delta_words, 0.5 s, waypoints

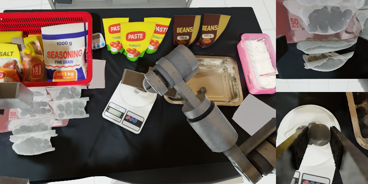R 86 680 281, 6 93 37, 97 4 -24, 27. L -334 649 167, 0 100 1, 100 0 8, 94. Camera 784, 7 94 34, 100 -8 0

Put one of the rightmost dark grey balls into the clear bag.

R right 2 down 12 away 5 cw 1 open 6 L right 0 tipaway 0
